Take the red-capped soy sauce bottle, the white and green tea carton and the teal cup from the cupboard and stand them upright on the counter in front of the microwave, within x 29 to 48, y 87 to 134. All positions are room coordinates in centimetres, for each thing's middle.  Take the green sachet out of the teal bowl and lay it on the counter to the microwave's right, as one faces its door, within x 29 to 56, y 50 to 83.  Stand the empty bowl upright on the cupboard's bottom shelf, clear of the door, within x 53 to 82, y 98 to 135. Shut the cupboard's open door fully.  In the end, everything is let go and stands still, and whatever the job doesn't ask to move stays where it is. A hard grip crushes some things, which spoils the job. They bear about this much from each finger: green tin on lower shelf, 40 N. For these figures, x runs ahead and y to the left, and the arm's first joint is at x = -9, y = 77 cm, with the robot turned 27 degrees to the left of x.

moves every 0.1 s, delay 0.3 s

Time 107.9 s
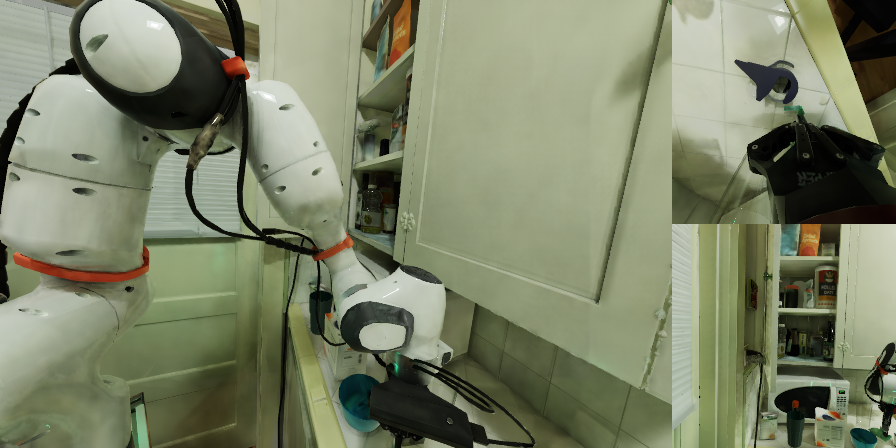C508 R537620338500600503404499527001e453475322

R503508503
R503509503
R503510503
R503508503
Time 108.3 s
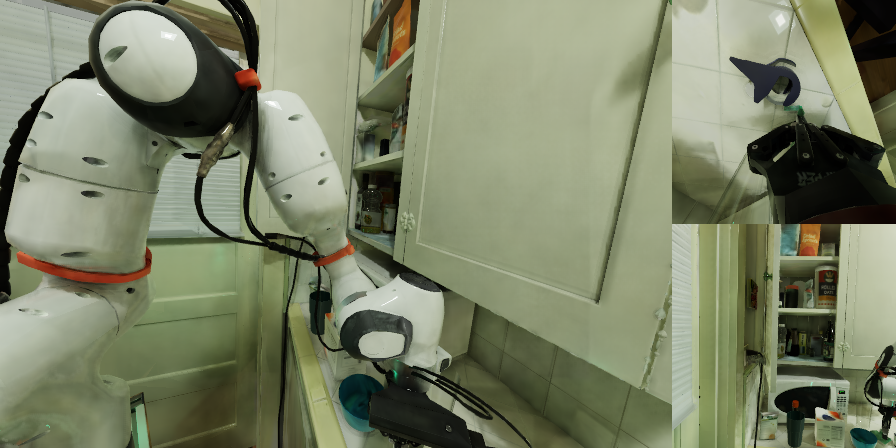C508 R537623338500600502404500526001e455476322

R503505503
R503503503
R503503503
R503503503
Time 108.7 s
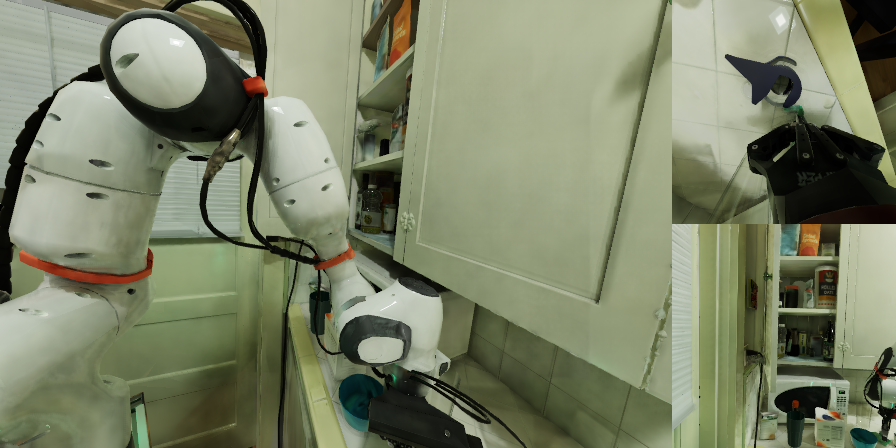C508 R537625338500600502403500526001e456477323

R503503503
R503502503
R502502502
R501502501
R500502501
